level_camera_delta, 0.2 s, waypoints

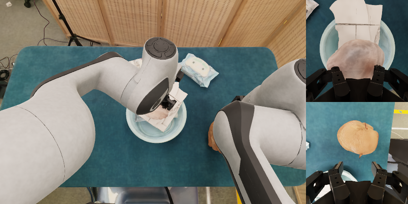R 258 575 144, 1 100 0, 1 0 -100, 59. L 22 657 254, 1 100 0, 83 -1 -57, 53. Camera 849, 1 93 36, 100 -1 0

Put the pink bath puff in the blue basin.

R500499500500500499499 L500515501500500500460
